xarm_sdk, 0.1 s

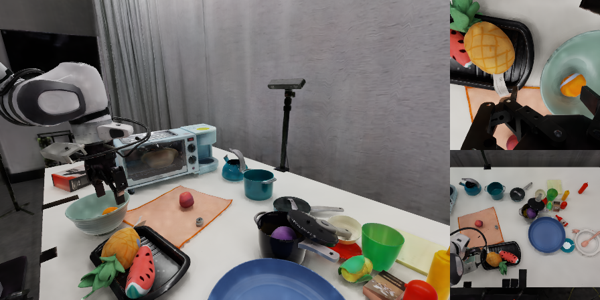R 419 129 118, 1 -2 -100, -34 94 -2, 89. Camera 352 -493 408, 57 77 -29, 79 -61 -5
arm.set_servo_cartesian([419.2, 129.5, 118.5, -178.8, 0.1, -160.1])
arm.set_gripper_position(850)

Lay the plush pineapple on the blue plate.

arm.set_servo_cartesian([412.2, 72.7, 115.6, -180.2, -0.2, -139.3])
